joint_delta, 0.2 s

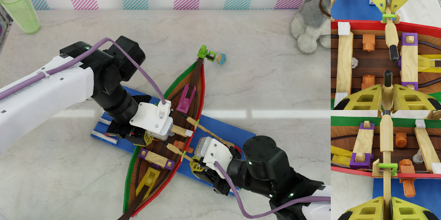R joints 42 76 15 29 -20 -16, 207 -49 77, 37 78 -50, 92 -40 6, 6. L joints -32 104 80 -63 29 80, 253 57 122, -22 -44 -87, -92 38 4, 11. Camera 12 2 714, 46 3 -89, 1 -100 -2

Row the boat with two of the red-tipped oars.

R536493480536632586494 L507485479571494395489
